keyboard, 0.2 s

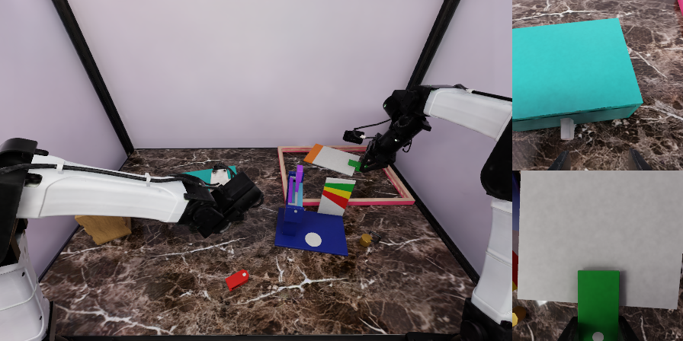R 329 433 526, -34 93 15, 47 3 88, 27. L -92 469 410, -8 64 76, 99 0 11, 44. Camera 581, -1 65 76, 100 1 0

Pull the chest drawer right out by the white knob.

R> f21 w15 k1 e2 x27 L> a19 f21 w4 k2 q3
